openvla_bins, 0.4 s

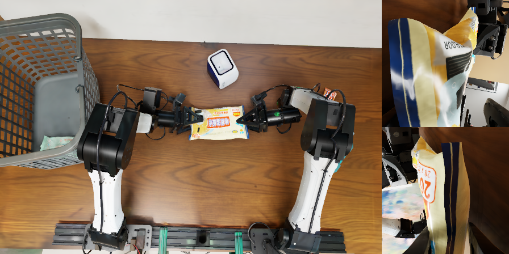R 179 -15 847, -96 15 23, 26 35 90, 29. L 20 -15 837, 96 11 27, 30 -33 -90, 59. Camera 819, 1 -35 -94

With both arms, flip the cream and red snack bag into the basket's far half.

128 126 127 128 126 131 63 135 127 128 127 127 129 154
